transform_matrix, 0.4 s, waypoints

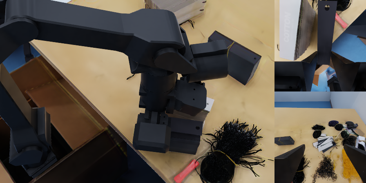R 353 -207 297, 78 0 -62, 1 -100 2, 86. L 211 72 108, 1 1 -100, -77 -64 -1, 29. Camera -38 -146 725, 37 39 -84, 74 -68 0
right matrix: 0.621 0.013 0.784 0.353 0.023 -1.000 -0.002 -0.207 0.784 0.020 -0.621 0.297; gripper: 0.086
left matrix: 0.640 -0.768 0.012 0.211 -0.768 -0.640 0.009 0.072 0.001 -0.015 -1.000 0.108; gripper: 0.029

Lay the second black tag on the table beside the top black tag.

right matrix: 0.620 0.013 0.784 0.353 0.024 -1.000 -0.002 -0.207 0.784 0.020 -0.620 0.298
left matrix: 0.560 -0.828 0.013 0.230 -0.828 -0.560 0.013 0.152 -0.004 -0.019 -1.000 0.162; gripper: 0.026
